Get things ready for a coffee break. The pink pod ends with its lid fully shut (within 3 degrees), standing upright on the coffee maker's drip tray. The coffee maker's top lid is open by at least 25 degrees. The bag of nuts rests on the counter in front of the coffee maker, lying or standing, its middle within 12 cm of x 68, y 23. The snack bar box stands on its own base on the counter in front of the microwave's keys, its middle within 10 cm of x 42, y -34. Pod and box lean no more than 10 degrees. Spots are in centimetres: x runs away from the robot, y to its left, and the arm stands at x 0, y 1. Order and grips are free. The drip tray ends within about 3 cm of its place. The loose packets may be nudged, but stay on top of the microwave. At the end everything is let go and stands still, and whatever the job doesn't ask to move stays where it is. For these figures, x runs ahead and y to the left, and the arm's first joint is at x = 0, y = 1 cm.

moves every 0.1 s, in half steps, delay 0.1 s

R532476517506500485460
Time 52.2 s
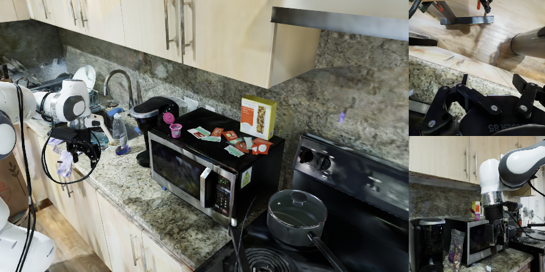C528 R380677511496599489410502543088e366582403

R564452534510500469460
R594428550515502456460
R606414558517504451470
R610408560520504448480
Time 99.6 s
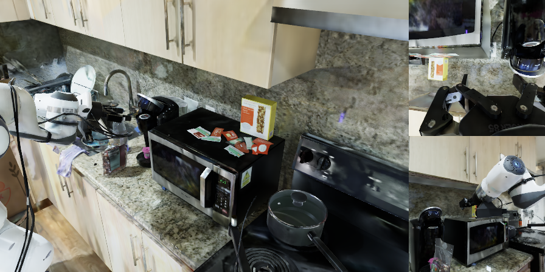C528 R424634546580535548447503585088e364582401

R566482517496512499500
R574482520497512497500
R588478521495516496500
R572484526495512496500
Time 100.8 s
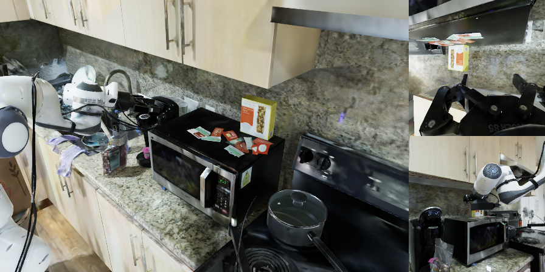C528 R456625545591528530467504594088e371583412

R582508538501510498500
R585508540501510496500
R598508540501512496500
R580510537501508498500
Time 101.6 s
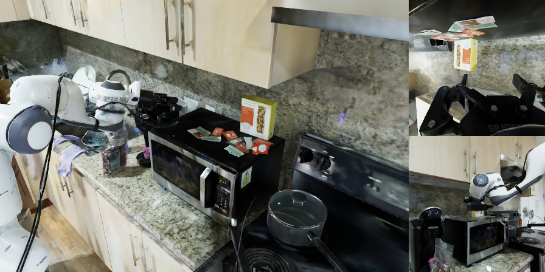C528 R479624548595524520479504598088e380586424

R585514540501508496500
R589514541501510496500
R600514541501512496500
R582514538499508497500
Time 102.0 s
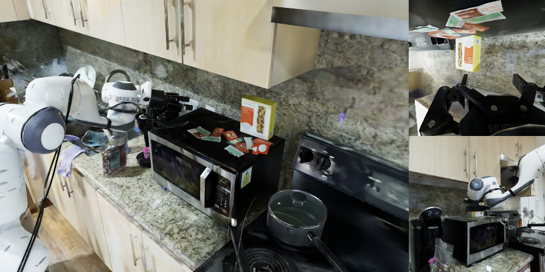C528 R491624549596521515484503599088e385590430

R585516540500508496500
R590516539500510496500
R601514539500512496500
R582516538499508497500
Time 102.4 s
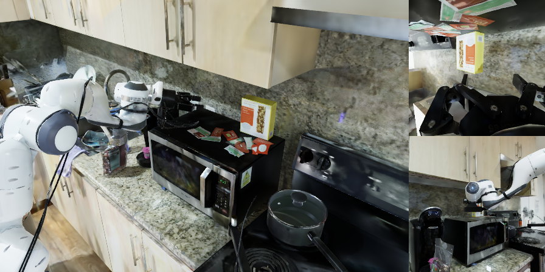C528 R500625551597520511488501599088e390593436

R587518540497508497500
R592518540497510497500
R599516538495510496500
R584518537495508496500
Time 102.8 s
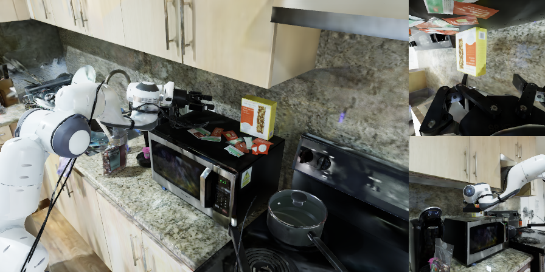C528 R513625553598517506495499600088e397600443

R576520536494508498500
R566520534496508499500
R559518531496506500500
R553518529495506502500
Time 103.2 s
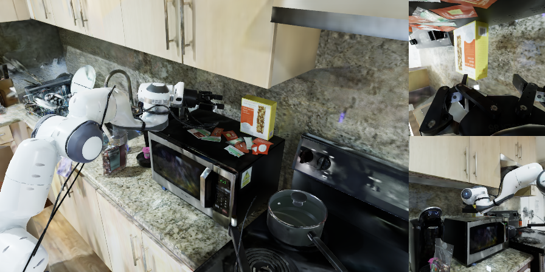C528 R523625555599514501499498600088e402608449

R546520526495504502500
R538522523495504502500
R534524522494504504500
R531524520494504504500
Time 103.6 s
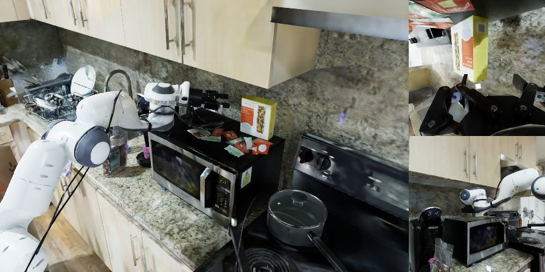C528 R529625556599512499501498600088e406614453

R529524520494502504500
R529524520496502505500
R523524518496502505500
R518524515494502504500
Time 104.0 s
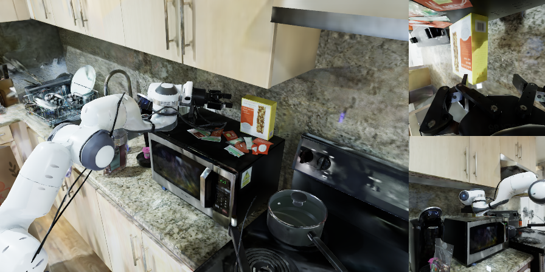C528 R532625557599512498503498600088e407618455

R511524515493500506500
R508524514493500506500
R506524513493500506500
R504524512493500506500
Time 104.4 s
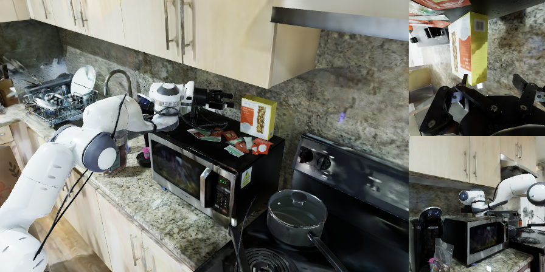C528 R533625557599512497503497600088e408620456

R504520512494500504500
R503512510
R499504508
R496498505
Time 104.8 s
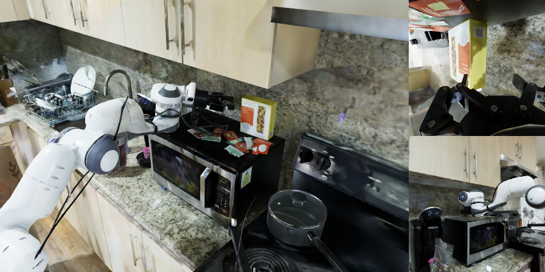C528 R534628558599514497503500600088e409623457

R496494500
R496494499
R499498497
R500500496
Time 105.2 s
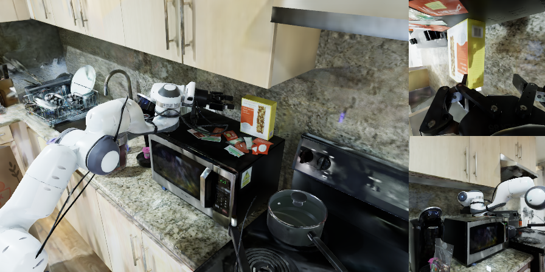C528 R534628559599514497503501600088e409624458

R500500496
hold
hold
hold
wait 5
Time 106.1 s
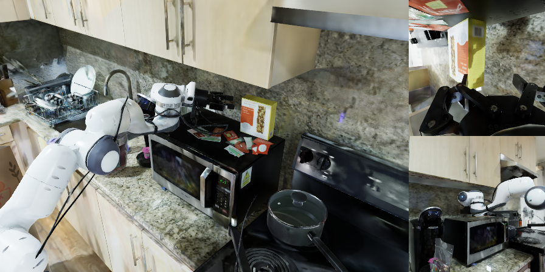C528 R534628559599514497503501600088e409624458

hold
hold
hold
hold
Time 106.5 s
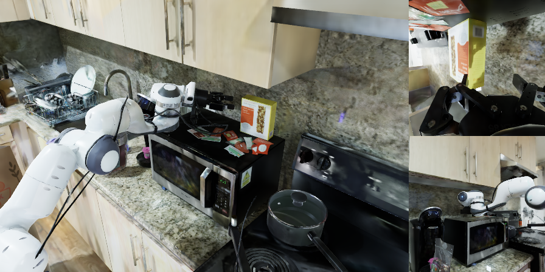C528 R534628559599514497503501600088e409624458

hold
hold
hold
hold
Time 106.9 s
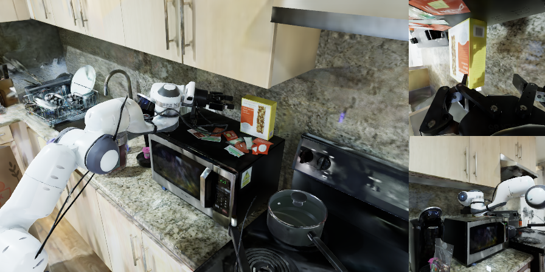C528 R533628558599514497503501600088e409623457

hold
hold
R523500490502498501500
R545498477502496501500
R568498468
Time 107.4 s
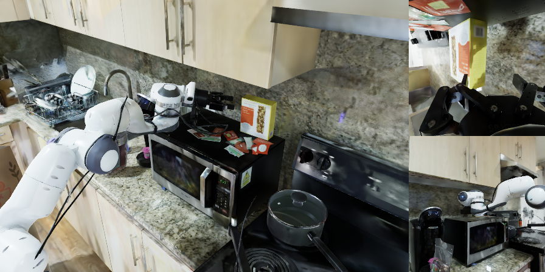C528 R534628558599514496504501600088e410623457

R581498469502494501500
R563498482502494501500
R557498490500494500500
R551500496498494499500
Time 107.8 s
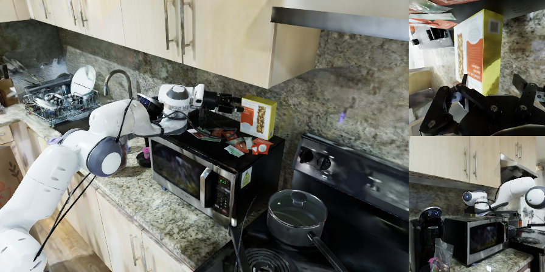C528 R543627551599515496504499600088e413623455

R547502501498494499500
R547502501496492499500
R545502500496492499500
R540500501496494499500
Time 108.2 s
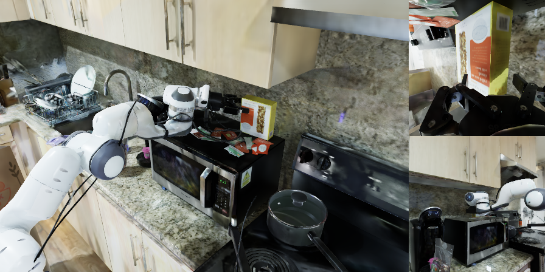C528 R548627548599515496504498600088e415625454

R536500501496494499500
R530500505496494499500
R528500506496494499500
R528500505496494499500
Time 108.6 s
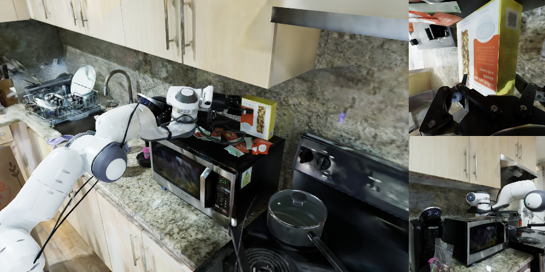C528 R551627547599515496504498600088e417627454

R529500503496494499500
R526500504496494499500
R523500507496494499500
R519500507496494500500
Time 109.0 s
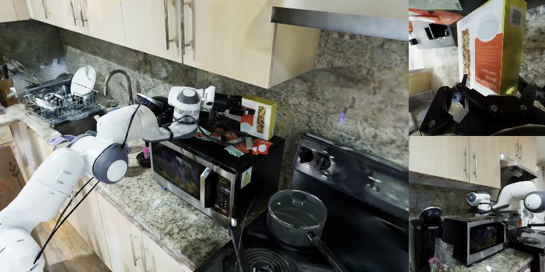C528 R553627546599514497504498600088e418628454

R518500509496494500500
R516500508496494499500
R516500508496494499500
R514498508
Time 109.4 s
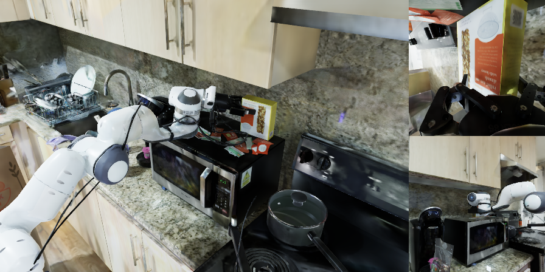C528 R554628546599515497503500600088e418629454

R510490506
R505484504
R501484503
R497490501
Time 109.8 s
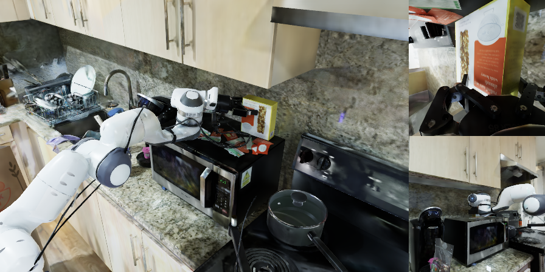C528 R556628547599514499501501600088e420632454

R497496501
hold
R498504499
R499504497
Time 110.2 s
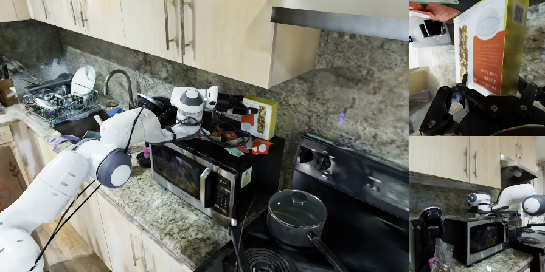C528 R556627547599514499501500600088e420632454

R499504497
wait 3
R498502499500502500460
R498502499500502500460
R498500499500502500460
R499500497500502500460
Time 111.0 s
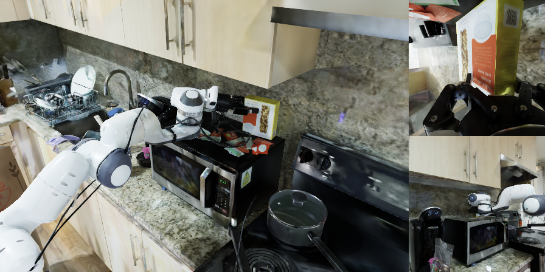C528 R556627547599514499501500600071e420632454

R499500497500500500460
R498502499500500500460
R498502499500500500460
R498502499500500500460
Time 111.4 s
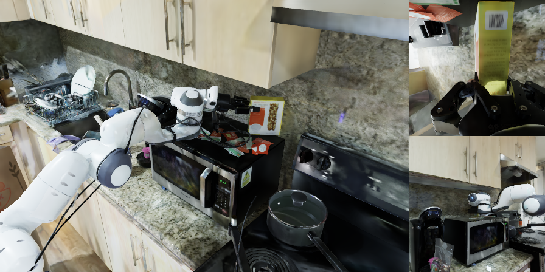C528 R556627547599514499501500600048e420632454

R498502499500500500460
R498502499500500500460
hold
hold
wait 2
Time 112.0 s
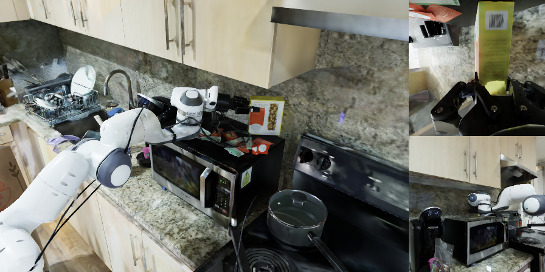C528 R556627547599514499501500600048e420632454

R498490499
R497478497
R492462493
R489446489
